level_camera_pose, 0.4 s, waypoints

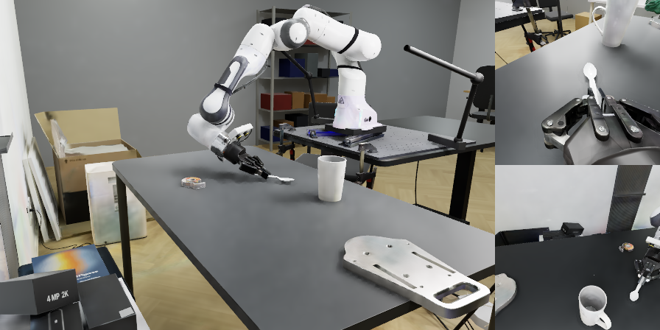R 67 395 1348, 81 48 -35, -40 0 -92, 12. Camera 417, 0 26 97, 100 0 0
R517599587581548465460500408012

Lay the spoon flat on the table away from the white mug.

R517599587581548465460500408052
